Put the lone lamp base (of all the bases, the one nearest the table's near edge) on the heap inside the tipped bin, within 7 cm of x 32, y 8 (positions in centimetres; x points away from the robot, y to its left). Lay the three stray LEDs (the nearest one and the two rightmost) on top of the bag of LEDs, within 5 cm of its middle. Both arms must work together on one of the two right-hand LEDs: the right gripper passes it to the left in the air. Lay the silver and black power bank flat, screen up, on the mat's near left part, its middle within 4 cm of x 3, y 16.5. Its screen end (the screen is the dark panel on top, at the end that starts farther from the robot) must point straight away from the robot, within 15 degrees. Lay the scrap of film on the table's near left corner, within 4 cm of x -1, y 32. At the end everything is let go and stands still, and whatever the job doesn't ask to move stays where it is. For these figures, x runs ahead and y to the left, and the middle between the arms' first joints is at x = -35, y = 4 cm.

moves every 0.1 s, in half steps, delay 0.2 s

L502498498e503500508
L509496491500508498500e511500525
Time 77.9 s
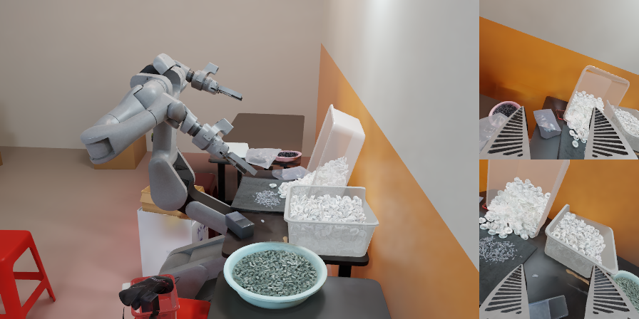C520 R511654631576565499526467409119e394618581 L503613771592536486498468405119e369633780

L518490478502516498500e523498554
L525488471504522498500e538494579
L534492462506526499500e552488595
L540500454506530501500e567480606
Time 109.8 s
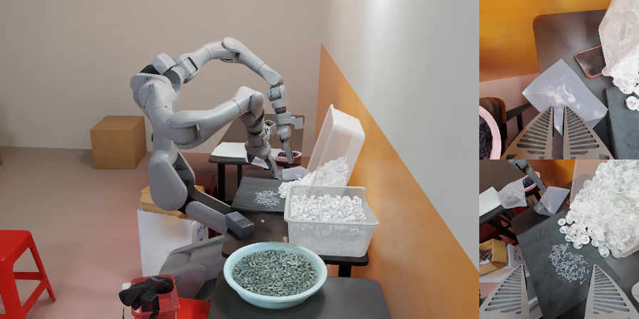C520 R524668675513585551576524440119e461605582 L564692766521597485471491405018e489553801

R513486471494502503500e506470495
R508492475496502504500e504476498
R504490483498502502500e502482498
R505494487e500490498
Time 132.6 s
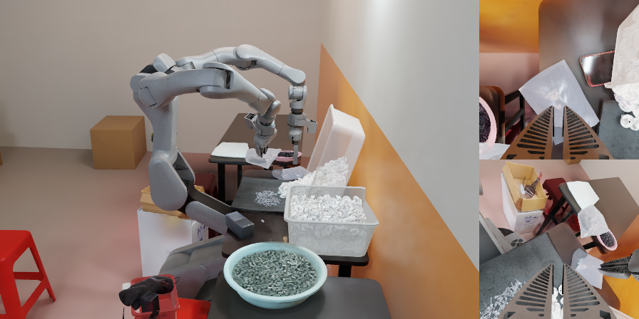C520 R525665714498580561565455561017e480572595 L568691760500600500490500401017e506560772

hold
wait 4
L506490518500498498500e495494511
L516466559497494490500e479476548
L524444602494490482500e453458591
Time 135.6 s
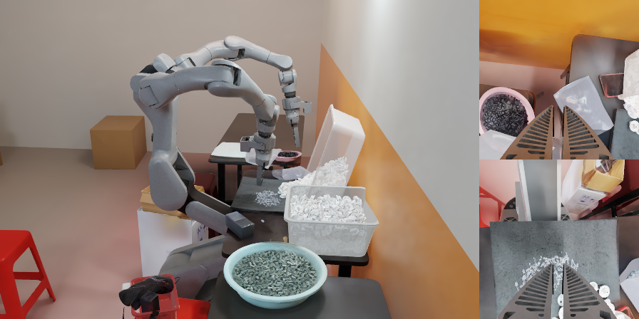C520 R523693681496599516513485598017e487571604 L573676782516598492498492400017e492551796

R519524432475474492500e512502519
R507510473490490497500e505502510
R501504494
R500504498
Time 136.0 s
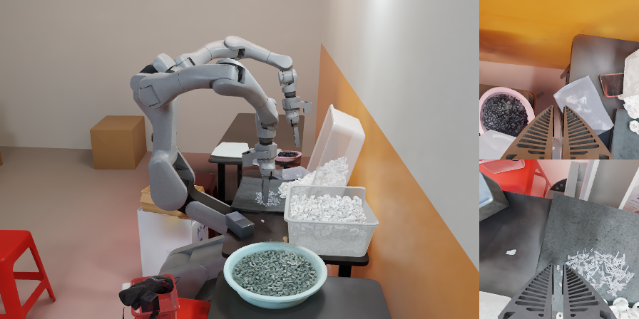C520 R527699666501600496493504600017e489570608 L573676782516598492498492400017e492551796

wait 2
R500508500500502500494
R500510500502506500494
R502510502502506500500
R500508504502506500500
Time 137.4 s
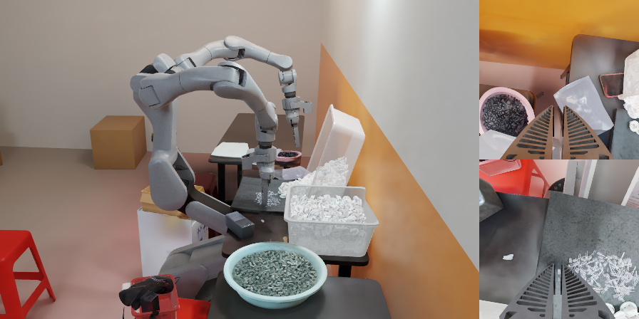C520 R526702666501600496498504600011e490573608 L573676782516598492498492400017e492551796

R502508502
R504508502
R504508502
R502504502
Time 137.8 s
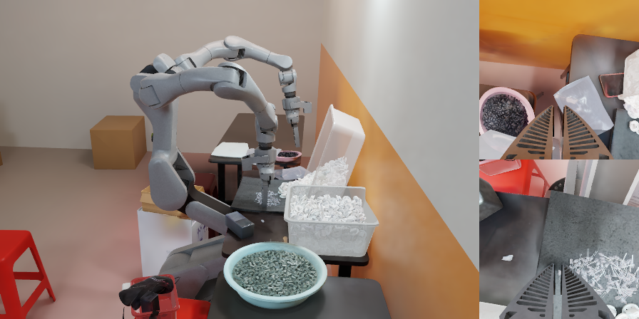C520 R526703665501600496498504600011e490573608 L573676782516598492498492400017e492551796

R502504502
R502504502
R502506502
R502506502
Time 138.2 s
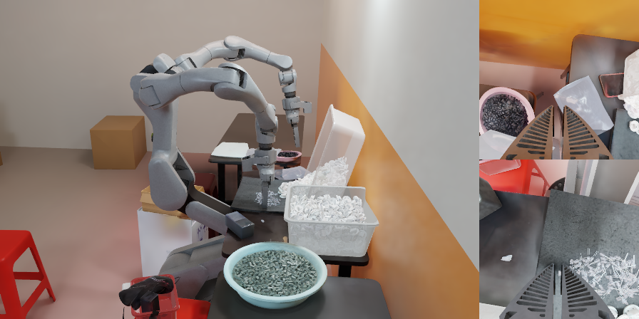C520 R526704665501600496498504600011e490574608 L573676782516598492498492400017e492551796

R502504502
R502504502
R502504502
R502504502
R502504502
R502504502
R502504502
R502504502
R502504502
R502504502
R502504502
R502504502
R502504502
R502502502
hold
R504502502502502500495
R504502502502502500495
R502502500500500500495
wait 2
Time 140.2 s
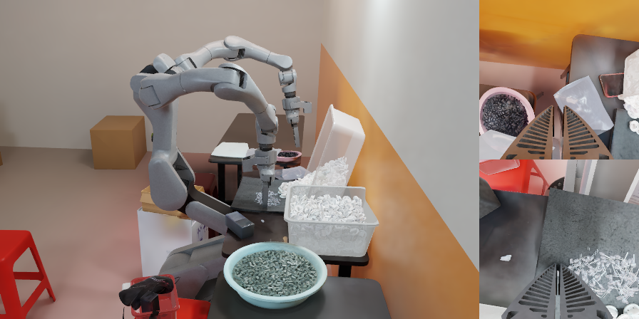C520 R527704666501600496499504600004e490574608 L573676782516598492498492400017e492551796

hold
R494490501500500500504
R490480501
R494480501
R496478500
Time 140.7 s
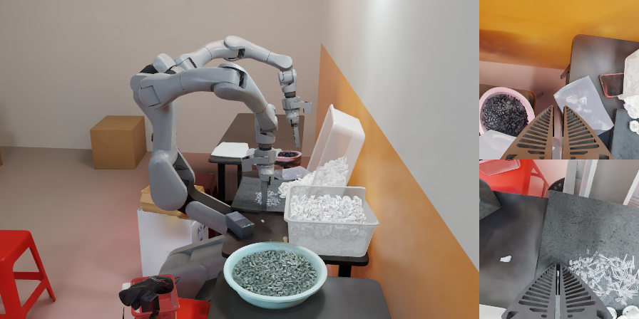C520 R525703666500600496498504600004e490573608 L573676782516598492498492400017e492551796

R492474503
R496478502
R496478502
R492472503
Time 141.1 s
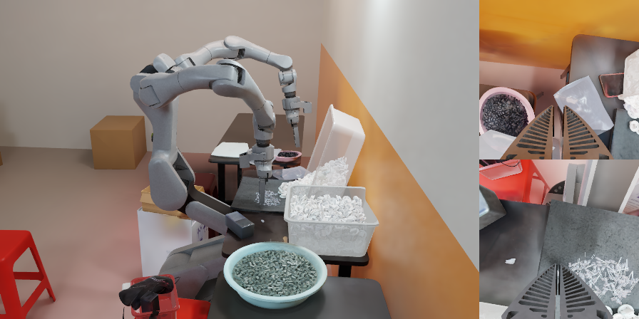C520 R523700666500600496498504600004e489570607 L573676782516598492498492400017e492551796

R496478504
R498476504
R494472505
R497476506
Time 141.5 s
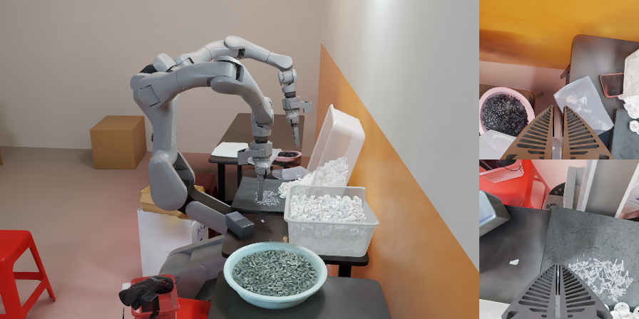C520 R521696665500600496498504600004e487568606 L573676782516598492498492400017e492551796

R497476506
R495472507
R499476506
R497476506
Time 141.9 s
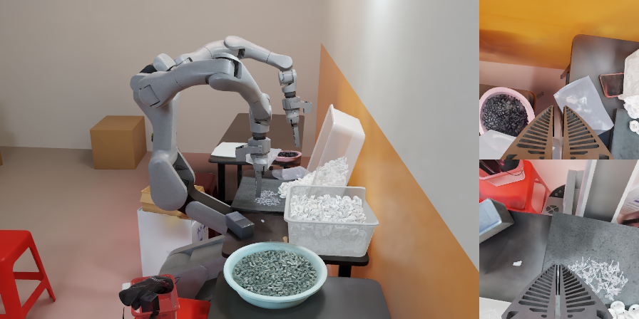C520 R519692666500600496498504600004e486565605 L573676782516598492498492400017e492551796

R493470507
R497476506
R498476504
R494472505
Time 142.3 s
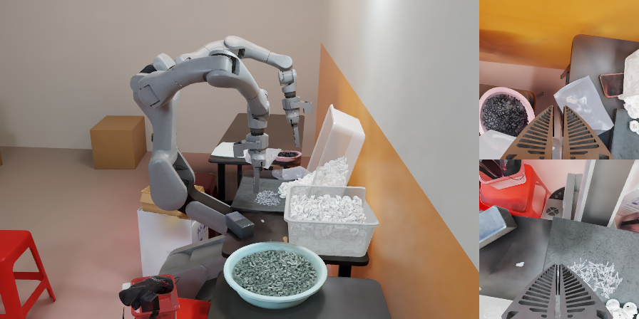C520 R517688666500600496498504600004e485562604 L573676782516598492498492400017e492551796

R499478506
R503488506
R503494506
R505494506
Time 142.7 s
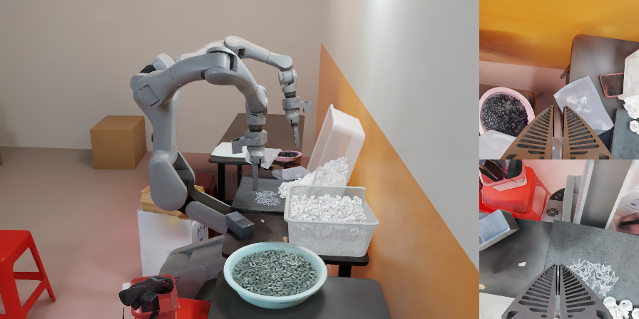C520 R516685666500600496498504600004e484561603 L573676782516598492498492400017e492551796

R504494504
R502494504
R502496504
hold
hold
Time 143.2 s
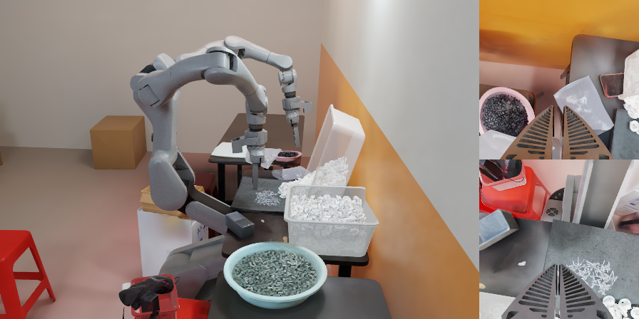C520 R516685667500600496498504600004e484560603 L573676782516598492498492400017e492551796

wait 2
R504502504502498498500e500502500
R518506518504494496500e506510503
R534512539507486491500e515522511
R544520560509480489500e522534518
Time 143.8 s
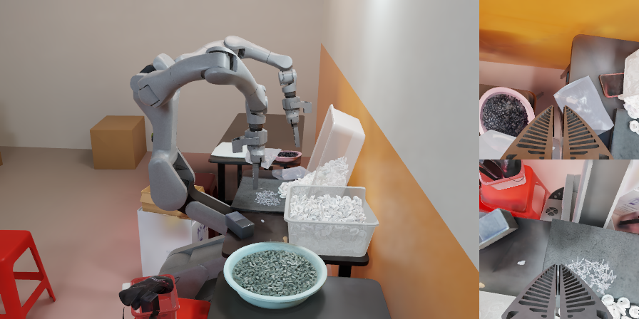C520 R520685669504600498496502600004e485562604 L573676782516598492498492400017e492551796

R550524579513474487500e528546523
R554528599517470484500e529556527
R552528613519468484500e531566531
R551528626519466484500e530574537
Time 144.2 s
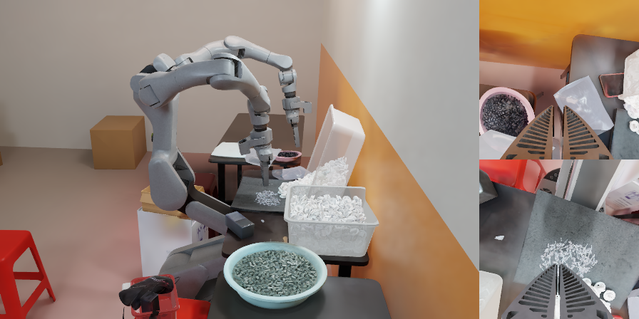C520 R533687687516598510477494597004e490571609 L573676782516598492498492400017e492551796

R546526634520466484500e528582541
R538522639522468484500e522588542
R532520638522470484500e516590543
R525518632521472486500e511592545
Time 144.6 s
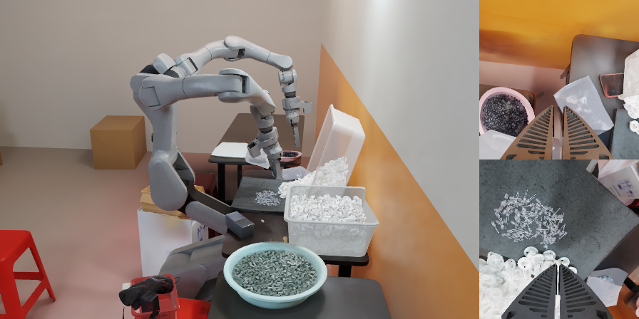C520 R545689712526593527456486589004e494584616 L573676782516598492498492400017e492551796

R520516623521476486500e503592546
R517518609519480488500e496588543
R513518591517484490500e492582541
R512518577515488492500e488576537
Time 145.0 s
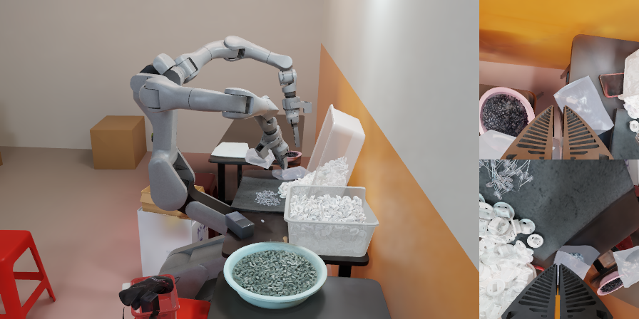C520 R555688740532582548438480576004e495602625 L573676782516598492498492400017e492551796

R508522561512490495500e485568536
R505524546510492497500e485558532
R501524534506494497500e484546524
R500522522504496500500e488534517
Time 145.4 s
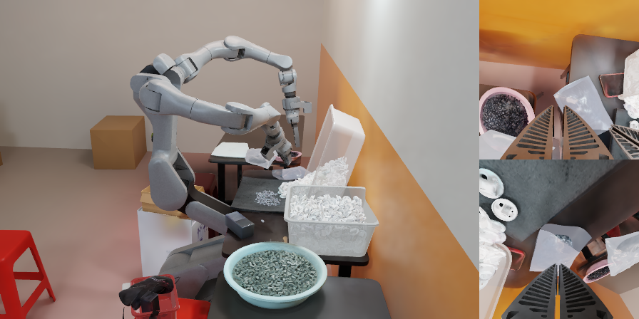C520 R560689752534575556432478570004e493614632 L573676782516598492498492400017e492551796

R495516515e491522511
R492512503e496510502
R492506501
R494506501
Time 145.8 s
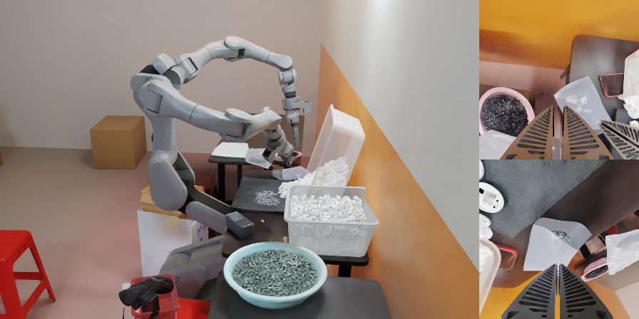C520 R560691754534574558432477569004e492618634 L573676782516598492498492400017e492551796

R494506501
R494506499
R496506498
R496504498
R498504498
R498504498
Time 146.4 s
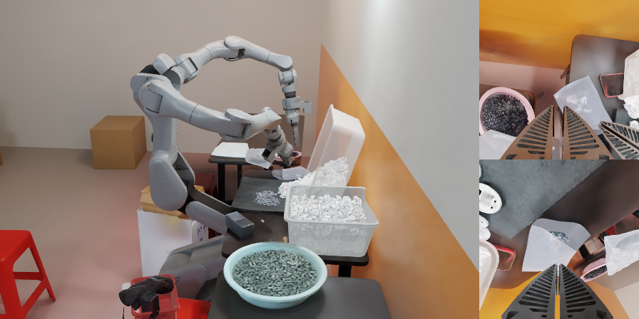C520 R560691755533574558432476569004e492618634 L573676782516598492498492400017e492551796

hold
hold
hold
hold
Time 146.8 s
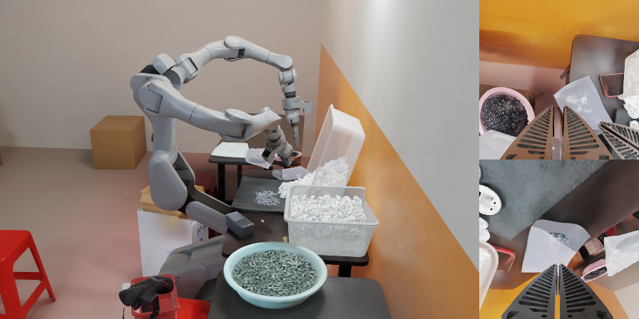C520 R560691755533574558431476569004e492619635 L573676782516598492498492400017e492551796

R502510502
R506518503
R505514506
R505510510
R505512510
R505510508
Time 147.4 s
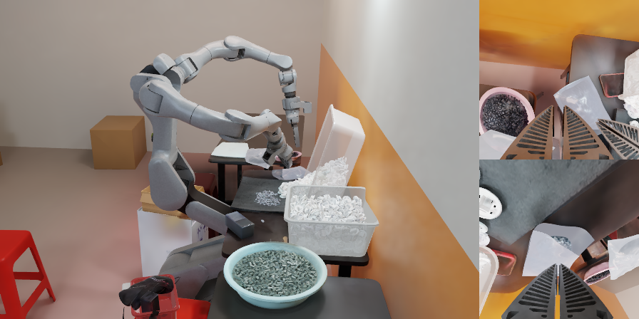C520 R560695755533575558431477569004e491620636 L573676782516598492498492400017e492551796

R503506506
R502506504
R502504504502502498515
R502502504502502498515
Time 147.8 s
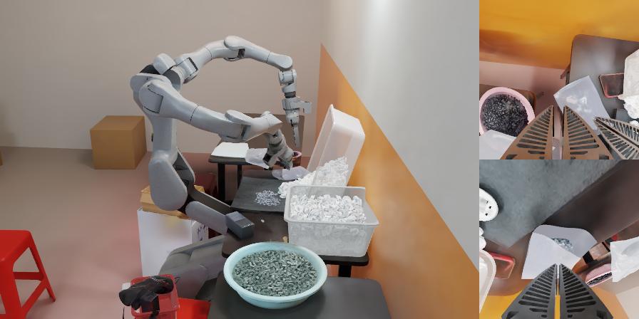C520 R561697755533575558431477569004e491620637 L573676782516598492498492400017e492551796

R502500502500500500511
hold
R498486500500500500519
R496474498502500500519
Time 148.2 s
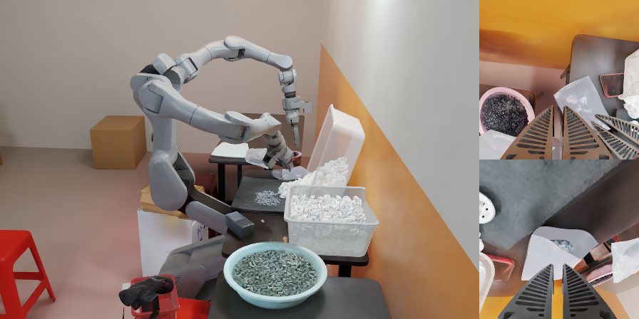C520 R560698755533575558431477569021e491621636 L573676782516598492498492400017e492551796

R500478496502500500511
R502474496
R500468496
R502474498
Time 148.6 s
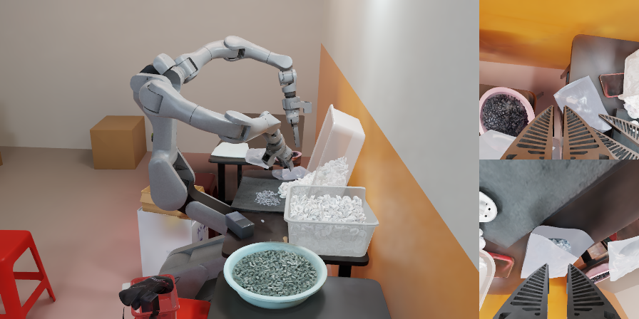C520 R559695755533574558431477569035e491620635 L573676782516598492498492400017e492551796

R504486500
R504492502
R504492502
R504492502
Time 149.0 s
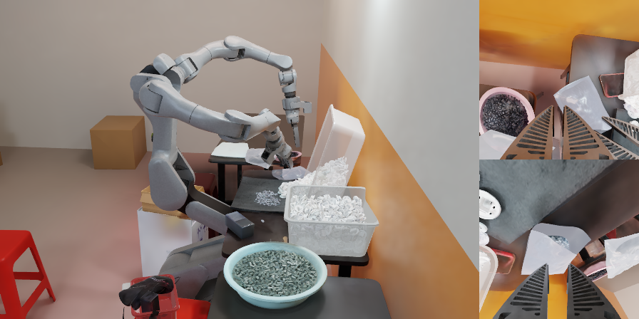C520 R559693754533574558431477569035e491619634 L573676782516598492498492400017e492551796

R504494502
R502496500
hold
hold
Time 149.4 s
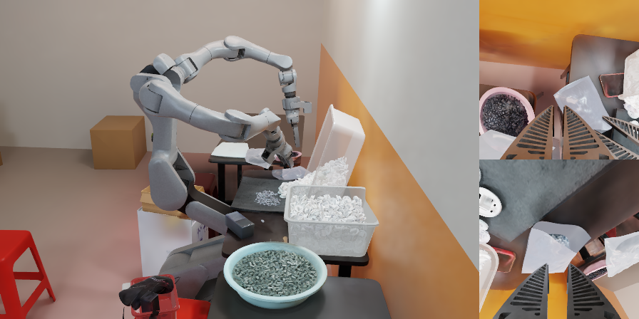C520 R559692754533574558431477569035e491618633 L573676782516598492498492400017e492551796

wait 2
R499498492498502500500e502496498
R497494470494506503500e504486483
R492490439488508505500e506472463
R484488405483510508500e507458445
R474482380479512508500e503448431
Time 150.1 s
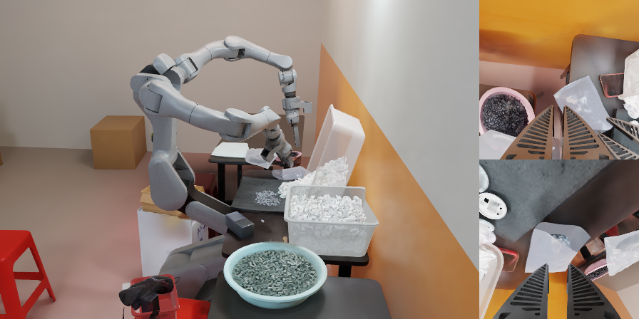C520 R558690749533577554435477572035e492615630 L573676782516598492498492400017e492551796

R462478365477514510500e498440424
R449476356475514511500e492436422
R441472355473512511500e486438425
R434472364475510513500e481444434
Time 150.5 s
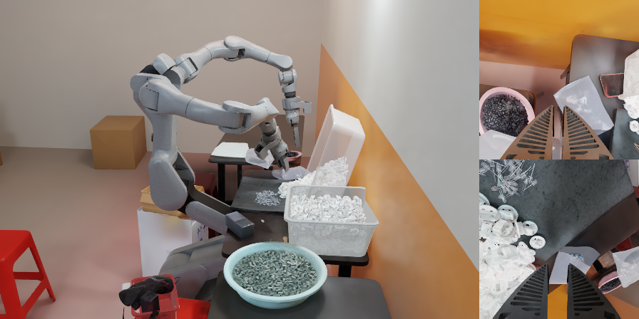C520 R549686724531587538444484581035e492605617 L573676782516598492498492400017e492551796

R438474382479508510500e480452444
R449480409483506508500e482462458
R468488443488504505500e487478475
R489496475e495492490
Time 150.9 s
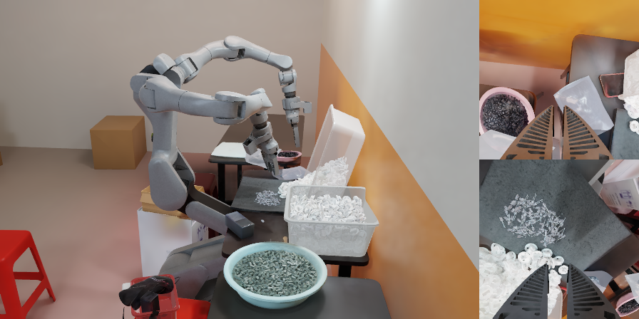C520 R535681700525594523449493586035e489596606 L573676782516598492498492400017e492551796

R497504492
R498506496
R498504496
R498504496
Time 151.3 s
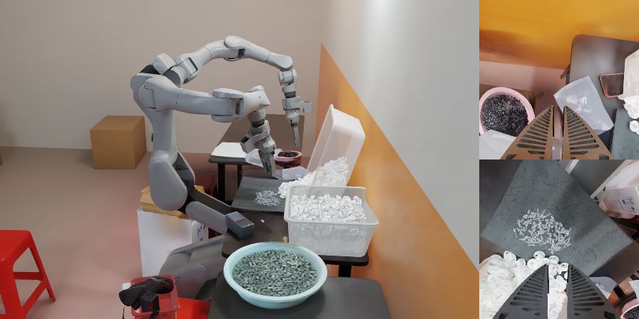C520 R534680697524595520450494586035e488594604 L573676782516598492498492400017e492551796

R498506496
R498504496
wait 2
R503516466496502502500e493498489
R502550377485510512500e472490461
R494576279476520524500e449482435
R471576234477526530500e432480422
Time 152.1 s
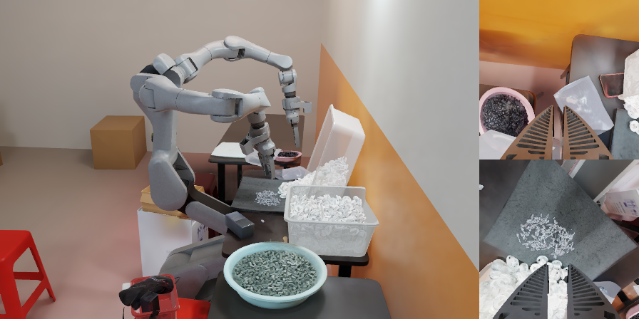C520 R533686686520597515452496588035e484593600 L573676782516598492498492400017e492551796

R449556256483526530500e431482429
R454528340490520521500e449488455
R483504435497510506500e478494482
R501496488
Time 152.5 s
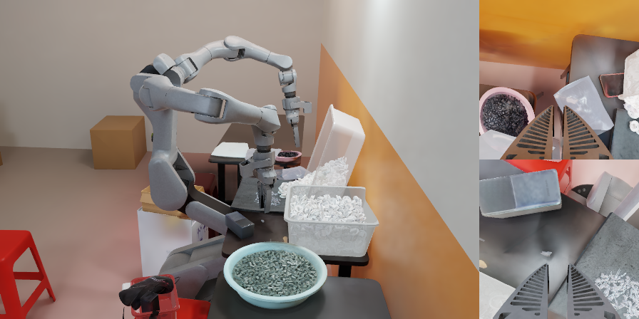C520 R523699640501600500467501594035e474591589 L573676782516598492498492400017e492551796

hold
hold
hold
R502506502500498500493
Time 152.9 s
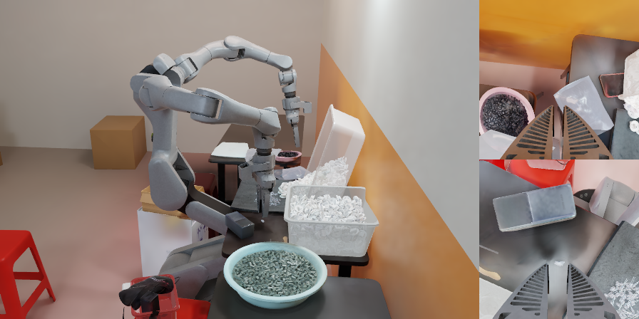C520 R523699639500600500468500595035e472590587 L573676782516598492498492400017e492551796

R502512502500496500493
R500516502
R498512502
R500510504500496500500
R502508504
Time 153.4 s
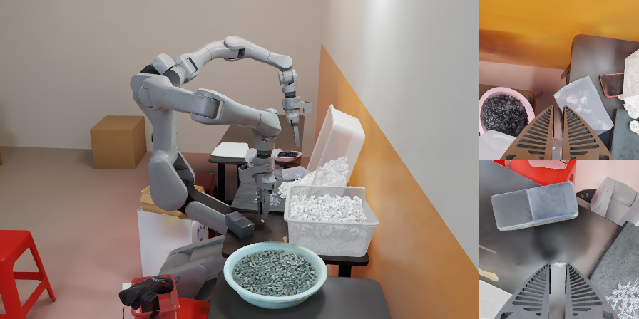C520 R523702638500600499467501594028e473591587 L573676782516598492498492400017e492551796

R502508504
R502508504502496500500
R502506504
R502506504
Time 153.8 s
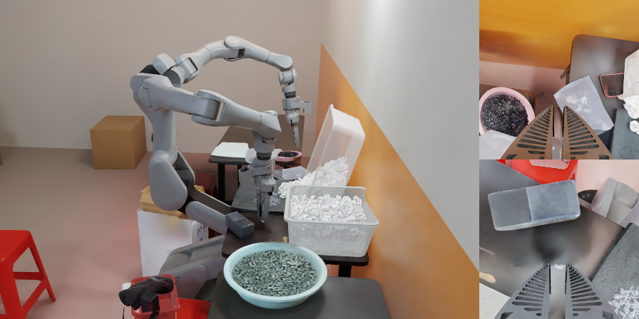C520 R523704639500600500464500593028e473592588 L573676782516598492498492400017e492551796

R504506504
R504504504
R504504504
R504504504
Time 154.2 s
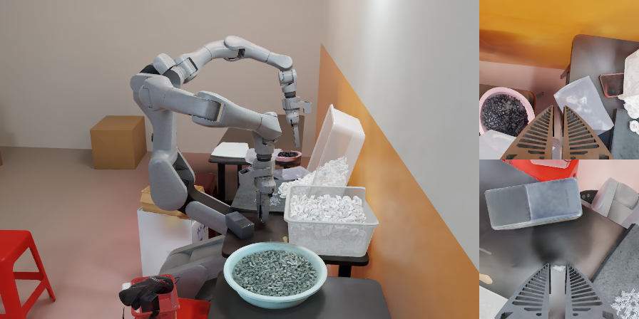C520 R523705638500600500464500593028e473593588 L573676782516598492498492400017e492551796

R504504504e504492504
R505504506e504492504
R508502503
R506504501
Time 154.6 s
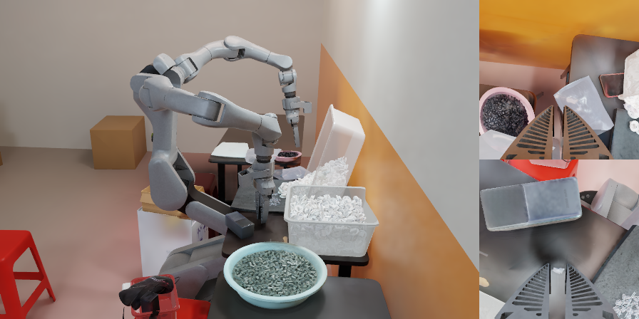C520 R522706639499600500464500593028e473593588 L573676782516598492498492400017e492551796

R504504502
R504504502
R502504502
R502504502
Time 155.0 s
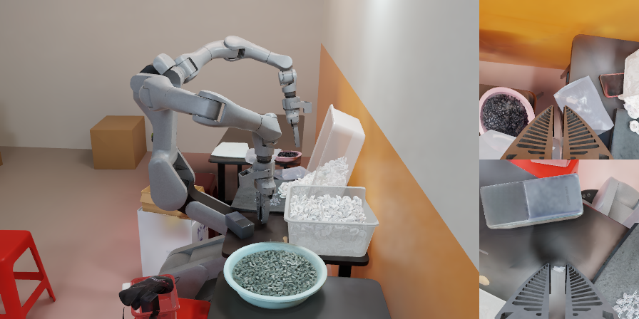C520 R523706639500600500464500593028e473593588 L573676782516598492498492400017e492551796

R502506502
R502504502
R502502502
R500500500
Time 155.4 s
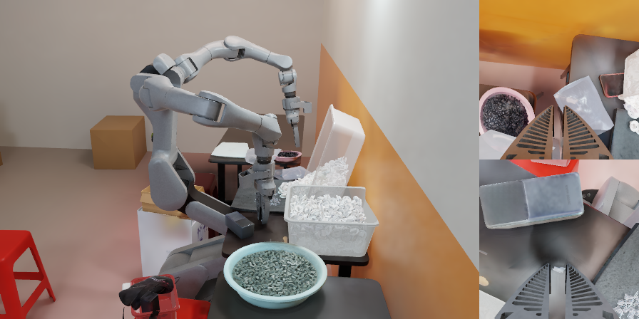C520 R523706639500600500464500593028e473593588 L573676782516598492498492400017e492551796

R500500500
hold
hold
hold
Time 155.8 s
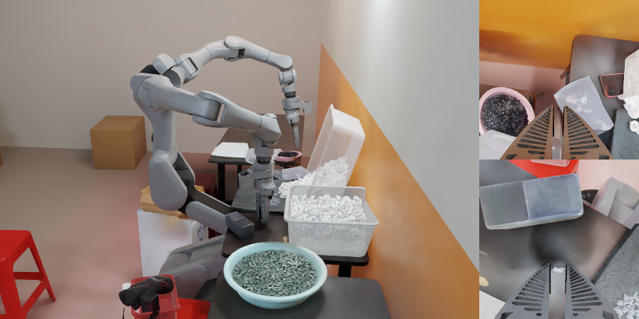C520 R523707639500600500464500593028e473593588 L573676782516598492498492400017e492551796

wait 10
R502502502
R502502502
hold
R502502502
hold
hold
hold
hold
R502502502500500500472
R502502502500500500472
R500500502
hold
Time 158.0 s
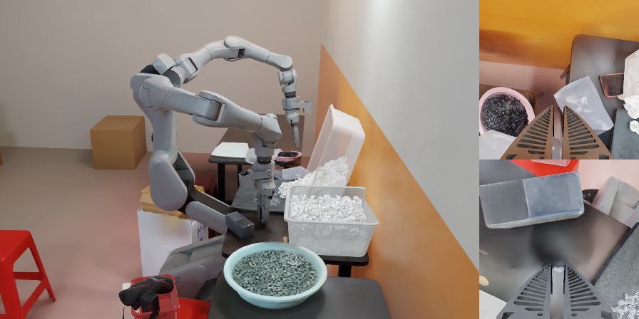C520 R523707639500600500464500593022e474593588 L573676782516598492498492400017e492551796

R500488502
R500476502500500500506
R500480500
R500480498
R496474498
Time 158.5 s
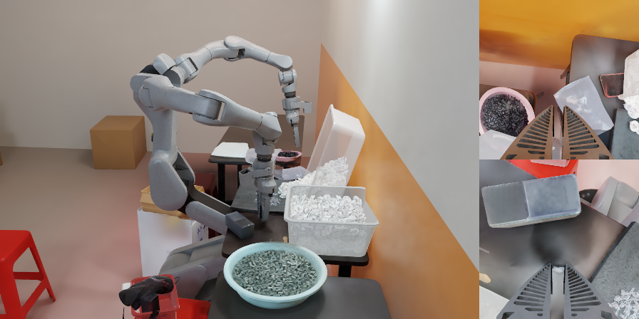C520 R524704639501600500464500593022e474591588 L573676782516598492498492400017e492551796

R498480498
R498480496
R496474496
R496480496
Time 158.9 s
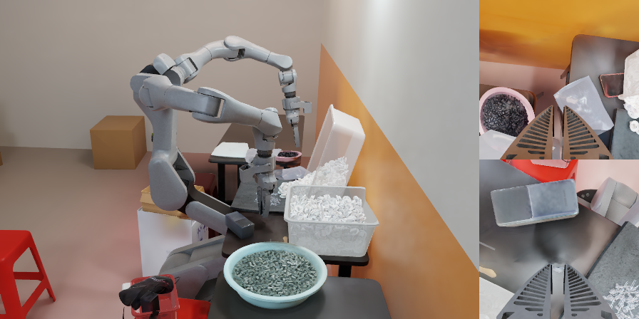C520 R524699639501600500464500593022e473589588 L573676782516598492498492400017e492551796

R496480496
R494476497
R496482496e500476500
R496482496e500476500
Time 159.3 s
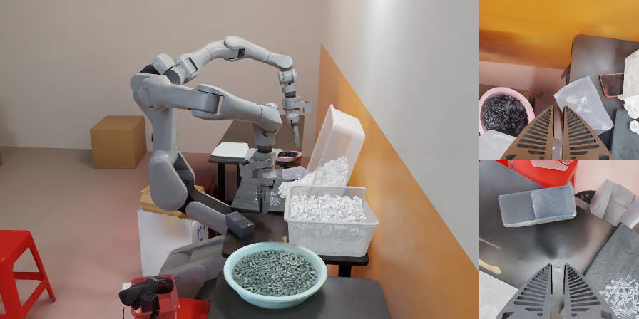C520 R524695639501600500464500593022e473587587 L573676782516598492498492400017e492551796

R504472502
R502480502
R498494498
R494500497
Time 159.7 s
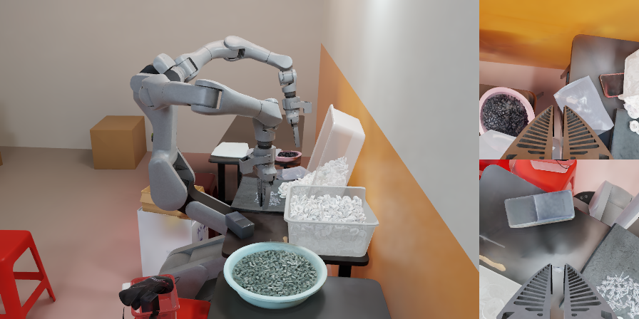C520 R524691639501600500464500593022e473583587 L573676782516598492498492400017e492551796

R494500497
R494500499
hold
hold
